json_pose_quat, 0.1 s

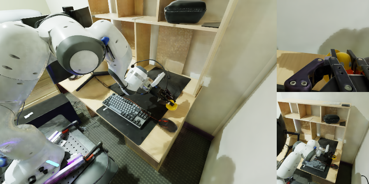R 628 -357 102, 8 -92 -38, -100 -8 -2, 25. Camera 91 -482 625, 61 46 -64, 58 -81 -2
{"arm": {"position": [0.628, -0.357, 0.102], "rotation": [0.371, 0.606, -0.567, 0.416], "gripper": 0.025}}

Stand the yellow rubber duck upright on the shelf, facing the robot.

{"arm": {"position": [0.622, -0.330, 0.188], "rotation": [0.353, 0.646, -0.517, 0.436], "gripper": 0.000}}
